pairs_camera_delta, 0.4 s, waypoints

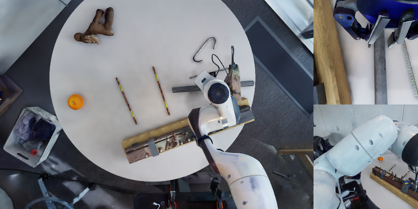R 263 -85 1078, 18 -15 97, -8 -99 -13, 46. Camera 1100, -1 13 -99

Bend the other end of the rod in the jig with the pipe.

position x=+0 y=+2 z=-1 rotation rx=-0.2 ry=+0.0 rz=-0.1 grip=-4
